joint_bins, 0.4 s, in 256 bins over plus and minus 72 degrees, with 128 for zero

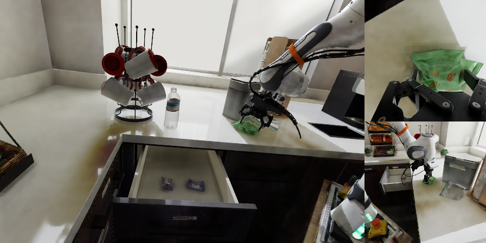R joints -5 1 -15 -147 19 158 35, 461 -160 21, 19 6 -98, 93 30 20, 89. Camera 172 682 369, 60 -69 -41, -71 -69 12

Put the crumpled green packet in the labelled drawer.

128 128 128 128 129 127 128 201
